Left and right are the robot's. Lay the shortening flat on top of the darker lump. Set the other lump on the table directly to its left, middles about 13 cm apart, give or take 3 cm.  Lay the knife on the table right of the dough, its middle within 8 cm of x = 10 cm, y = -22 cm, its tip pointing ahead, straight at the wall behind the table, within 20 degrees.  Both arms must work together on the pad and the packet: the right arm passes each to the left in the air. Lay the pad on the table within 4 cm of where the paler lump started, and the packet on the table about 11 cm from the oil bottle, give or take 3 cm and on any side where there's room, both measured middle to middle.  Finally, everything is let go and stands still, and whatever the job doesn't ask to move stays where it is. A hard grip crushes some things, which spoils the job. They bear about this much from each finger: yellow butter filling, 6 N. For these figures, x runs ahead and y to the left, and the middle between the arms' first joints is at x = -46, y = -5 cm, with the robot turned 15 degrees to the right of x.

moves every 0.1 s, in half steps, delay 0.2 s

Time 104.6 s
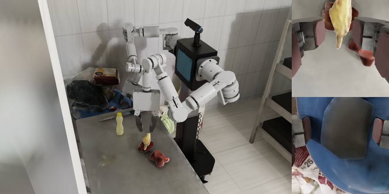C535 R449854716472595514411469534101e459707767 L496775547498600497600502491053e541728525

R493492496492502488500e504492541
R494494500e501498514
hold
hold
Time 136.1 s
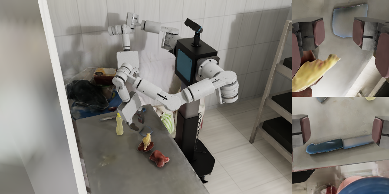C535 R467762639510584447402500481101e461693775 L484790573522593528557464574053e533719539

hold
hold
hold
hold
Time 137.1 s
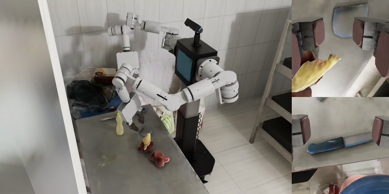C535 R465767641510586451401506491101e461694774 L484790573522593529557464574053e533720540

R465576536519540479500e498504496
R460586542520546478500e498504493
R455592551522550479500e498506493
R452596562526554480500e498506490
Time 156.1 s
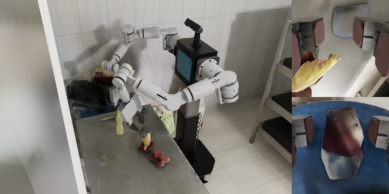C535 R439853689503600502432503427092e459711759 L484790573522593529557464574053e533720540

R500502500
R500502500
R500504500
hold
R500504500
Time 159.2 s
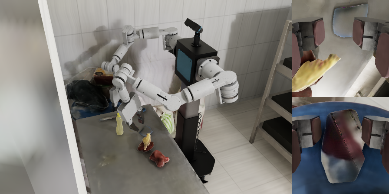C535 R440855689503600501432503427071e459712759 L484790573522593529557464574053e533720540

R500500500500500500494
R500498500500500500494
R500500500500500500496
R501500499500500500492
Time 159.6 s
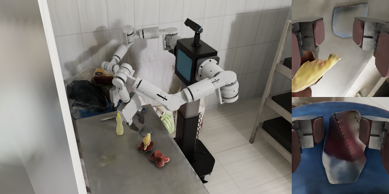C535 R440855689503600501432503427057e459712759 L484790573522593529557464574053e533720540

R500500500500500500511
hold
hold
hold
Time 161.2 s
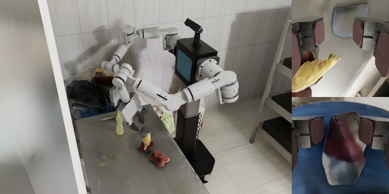C535 R439854688502600501432503427049e459711759 L484790573522593529557464574053e533720540

R500478500
R500486500
R499496499
hold
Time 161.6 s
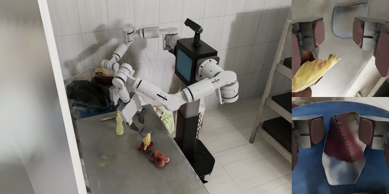C535 R439851689502600502432503427049e459709759 L484790573522593529557464574053e533720540

hold
R499498501500500500496
hold
R500498500500500500511
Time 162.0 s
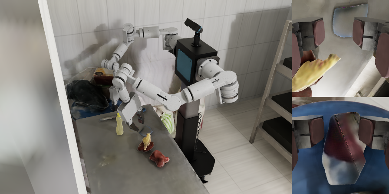C535 R440850689502600502432503427044e459709759 L484790573522593529557464574053e533720540

R500496500
R500494500
R500494500
R500500500
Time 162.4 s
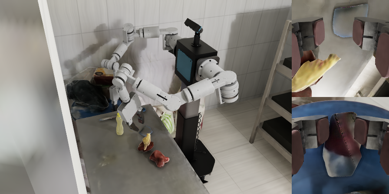C535 R439850689502600502432503427044e459709760 L484790573522593529557464574053e533720540

R500500500
hold
hold
R493498505500500500520
R489496509500498500520
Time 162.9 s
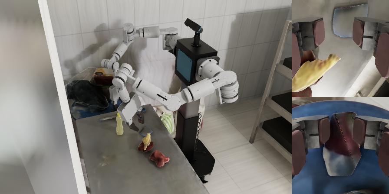C535 R439849689502600502432503427043e459709760 L484790573522593529557464574053e533720540

R487496512500498500523
R484498512500498500518
R485500511500498500505
R488500511
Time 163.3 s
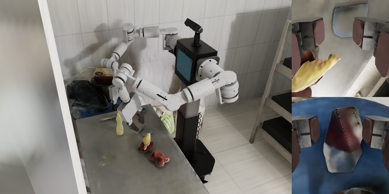C535 R437849691502600502433503426082e459708761 L484790573522593529557464574053e533720540

R489500509
R489500509
R495500506
R496498504500498500517
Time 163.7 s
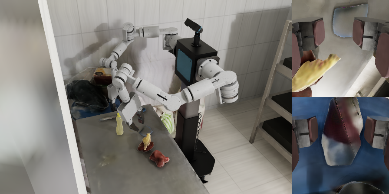C535 R434849693502600502433503425081e459708762 L484790573522593529557464574053e533720540

R493498505500498500517
R492500506500500500505
R493500505
R495498506
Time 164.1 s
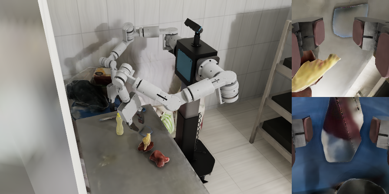C535 R433848694502600502434503425098e458708763 L484790573522593529557464574053e533720540

R496498504
R496500504
R496500504500498500500
R495500503
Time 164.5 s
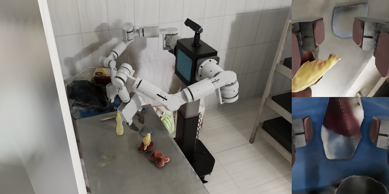C535 R432848695502600502434503425098e458708763 L484790573522593529557464574053e533720540

R496500502
R497500503
R497500503
R496498504
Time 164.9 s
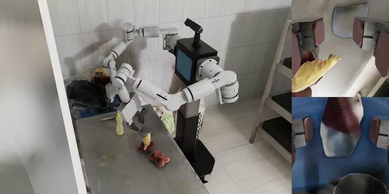C535 R431848696502600502435503424098e458708764 L484790573522593529557464574053e533720540

R496498504
R495500503
hold
R497500503
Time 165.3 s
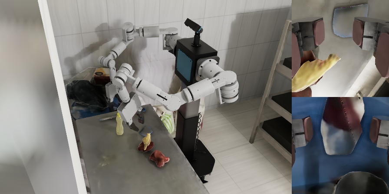C535 R430848696502600502434503424098e458708764 L484790573522593529557464574053e533720540

R496500504500498500500
hold
hold
hold
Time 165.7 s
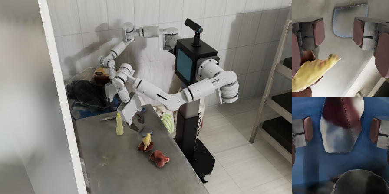C535 R429848697502600502435503424098e458709764 L484790573522593529557464574053e533720540

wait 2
R499506501e500502500
R499520504e500510503
R500522506e500512503
R502512504e500506503
hold
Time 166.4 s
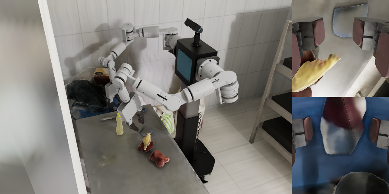C535 R430851697502600502435503424098e458710764 L484790573522593529557464574053e533720540

hold
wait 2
R500500500500500500491
R500502500500500500491
R500506500500500500489
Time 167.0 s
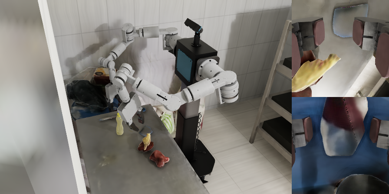C535 R430851697502600502435503424088e458710765 L484790573522593529557464574053e533720540

R499506501500500500491
R500504500500500500490
R500502500500500500490
R499502499500500500511
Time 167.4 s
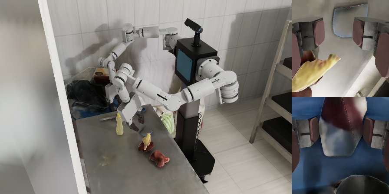C535 R430852697502600502435503424066e458711765 L484790573522593529557464574053e533720540

hold
R503502497499496501500
R503502497499492501500
R503500497500494500500
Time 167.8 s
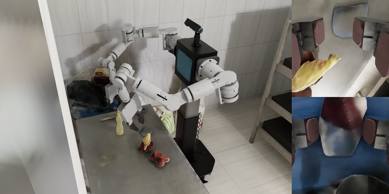C535 R429852697502600501436502424066e458711765 L484790573522593529557464574053e533720540

R504500498501496501500
R503500497500496500500
R501500499500496500500
R503500497500496500500
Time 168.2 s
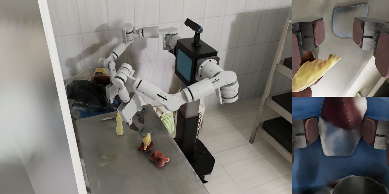C535 R429852697501600501439502421066e458711765 L484790573522593529557464574053e533720540

R504500496500496500500
hold
R501502499500498500500
R503502497500496500500
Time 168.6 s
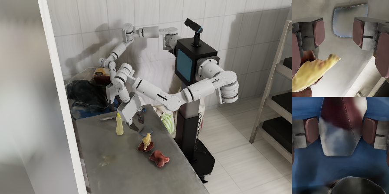C535 R430852696501600501440502420066e458711764 L484790573522593529557464574053e533720540

R504500496
R505500497500496500500
hold
hold
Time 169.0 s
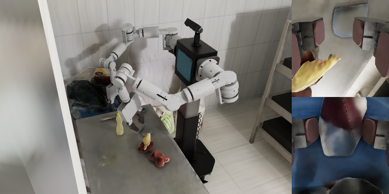C535 R430852696501600501442502418066e458711764 L484790573522593529557464574053e533720540

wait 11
R500498500500500500514
R500496500500500500514
R500494500500500500516
R500494500500500500512
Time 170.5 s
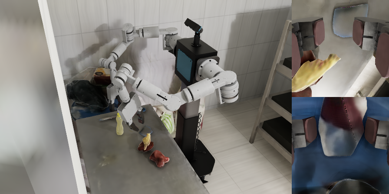C535 R431852696501600502443502418079e458710764 L484790573522593529557464574053e533720540

R500490500
R500488500
R499486499
R500484500
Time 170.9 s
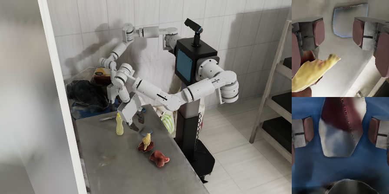C535 R431851695501600501444502417090e458710764 L484790573522593529557464574053e533720540

R500490500
hold
hold
hold
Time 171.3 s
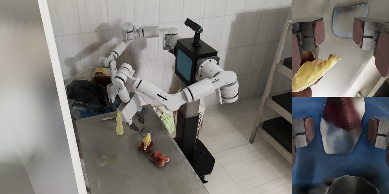C535 R431849695501600502444502417091e458710766 L484790573522593529557464574053e533720540

R522504487494508489500e499516510
R556510462479520470500e500544530
R553508459477522469500e501546535
R523504483489512485500e501524517
hold
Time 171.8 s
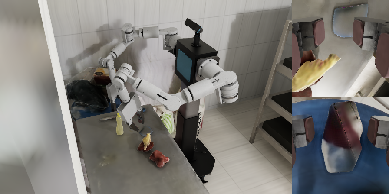C535 R439850690516598490435503424091e458713768 L484790573522593529557464574053e533720540

hold
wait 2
R501506499e500504497
R501520496500502500500e501510496
R503522497500504500500e501512496
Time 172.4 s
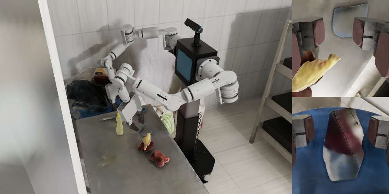C535 R440850690518598489434503425091e459716770 L484790573522593529557464574053e533720540

R501512499e501506499
hold
hold
hold
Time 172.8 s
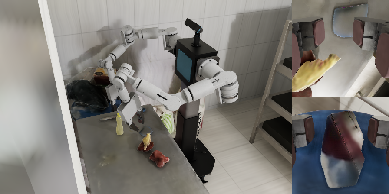C535 R440853688518598487434502425091e459717769 L484790573522593529557464574053e533720540

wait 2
R500502500
hold
R501504501
R500504500
R500504500
hold
R499504501
R500504500
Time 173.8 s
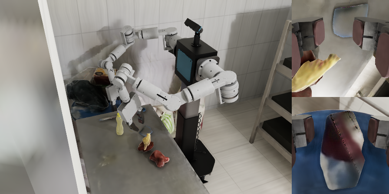C535 R441853688518598487433502425091e459718769 L484790573522593529557464574053e533720540

R500504500
hold
R500504500
hold
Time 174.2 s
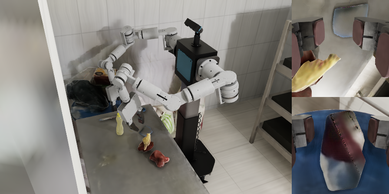C535 R440854688518598487433502426091e459718769 L484790573522593529557464574053e533720540

R500504500
hold
R500504500
hold
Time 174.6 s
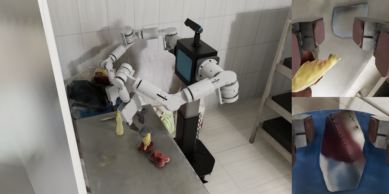C535 R440855688518598487433503426091e459719769 L484790573522593529557464574053e533720540

R500504500
hold
hold
hold
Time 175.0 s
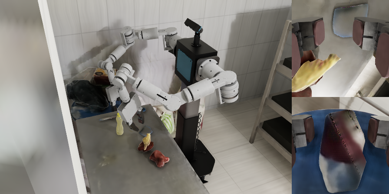C535 R440855688518598487433502426091e459719769 L484790573522593529557464574053e533720540

hold
R499498501500500500495
R496496504500500500495
R496496504500500500495
R497496503500500500495
R497498503500500500495
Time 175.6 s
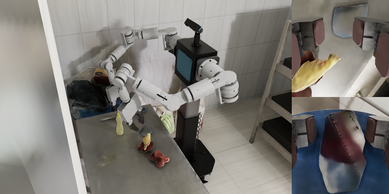C535 R441855689518598487433503426078e459719769 L484790573522593529557464574053e533720540

R497498503500500500495
R499498501500500500495
R499500501500500500494
R500500500500500500495
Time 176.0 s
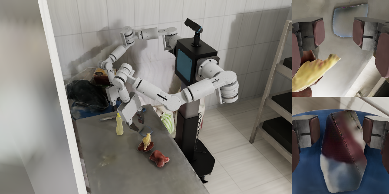C535 R441855689518598488433503425067e459719769 L484790573522593529557464574053e533720540

hold
R500500500500500500496
hold
R500500500500500500507
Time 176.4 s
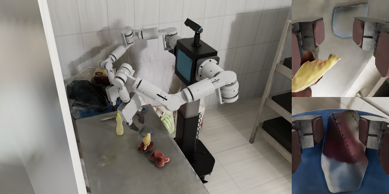C535 R441855689518598488433503425057e459719769 L484790573522593529557464574053e533720540

hold
hold
hold
hold
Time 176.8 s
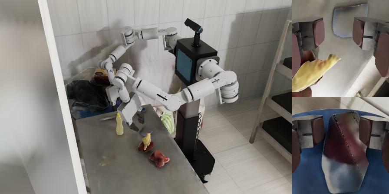C535 R441855689518598488433503425057e459719769 L484790573522593529557464574053e533720540

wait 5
R500500500500500500496
R500502500
hold
R500498500500500500495
hold
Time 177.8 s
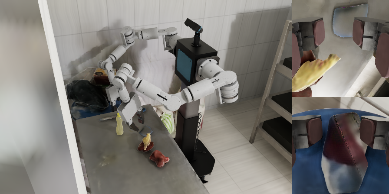C535 R440855689518598488433503425051e459719769 L484790573522593529557464574053e533720540

R500500500500500500508
hold
hold
hold
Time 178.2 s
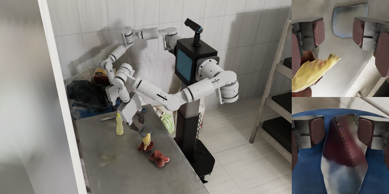C535 R440855689518598488433503425046e459719769 L484790573522593529557464574053e533720540

R500500500500500500517
R500500500500500500517
R500498500500500500517
R500498500500500500513
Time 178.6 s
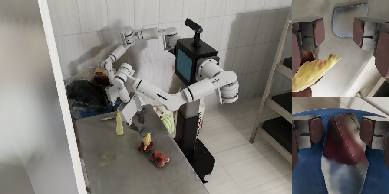C535 R440855689518598487433503426062e459719769 L484790573522593529557464574053e533720540

hold
hold
hold
hold
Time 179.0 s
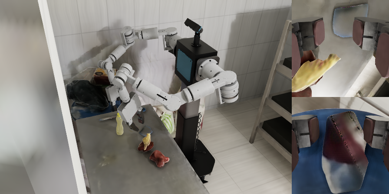C535 R440855689519597487434502425075e459721770 L484790573522593529557464574053e533720540

hold
R504502498495500493500e501512501
R508504494486502482500e503536511
R504504496483504482500e506540514
R501504499491504489500e503520508
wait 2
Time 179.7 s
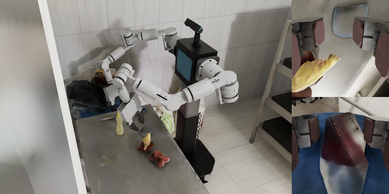C535 R440855689527594479432503426075e459724771 L484790573522593529557464574053e533720540

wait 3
R500502500
R501504499
hold
R500502500
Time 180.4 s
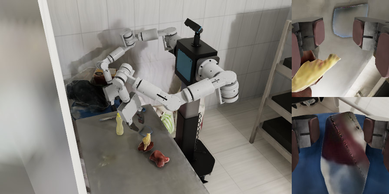C535 R440855688528594479432503426075e459724771 L484790573522593529557464574053e533720540

R499504501
R500500500
R500500500
hold
hold
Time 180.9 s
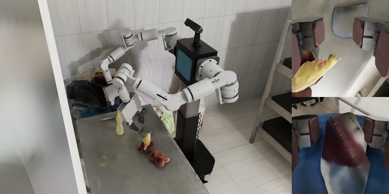C535 R441855688528594478432503426075e459725771 L484790573522593529557464574053e533720540

R500500500500500500495
R500498500500500500495
R500500500500500500495
R500502500500500500495
R500500500500500500495
R500498500500500500494
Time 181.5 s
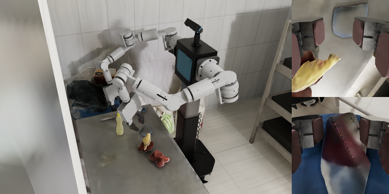C535 R441855688528594478432503426063e459725771 L484790573522593529557464574053e533720540

R500500500500500500496
hold
R500500500500500500506
hold
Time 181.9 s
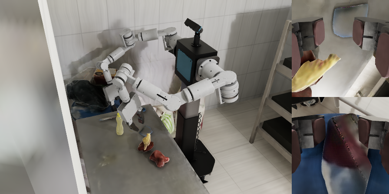C535 R441855688528594478432503426052e459725771 L484790573522593529557464574053e533720540

hold
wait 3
R501500499500502500500
R503500497500506500500
hold
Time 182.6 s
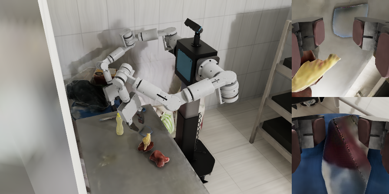C535 R441855688527594478432503427051e459725771 L484790573522593529557464574053e533720540

R503500500500506500500
R503500497500510500500
R503500500500506500500
R503500500500506500500
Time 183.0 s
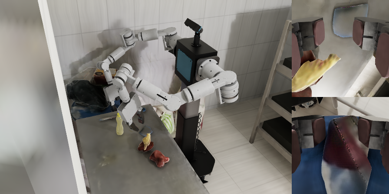C535 R441856687526594477429503430051e460725773 L484790573522593529557464574053e533720540

R503498497500510500500
R504498498500510500500
R503500500500506500500
hold
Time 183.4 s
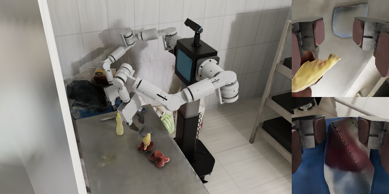C535 R442856687525594475425503434051e460724775 L484790573522593529557464574053e533720540

hold
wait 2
R500498500500502500513
R500498500501502501513
R500498500501498501511
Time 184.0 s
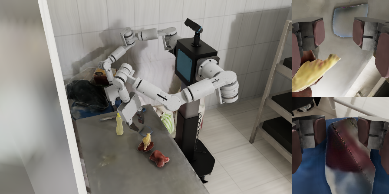C535 R442856687525594475424503435060e460724776 L484790573522593529557464574053e533720540

R500498500500496500508
R500498500500490500500
R499496501500484500500
R497496500500484500500
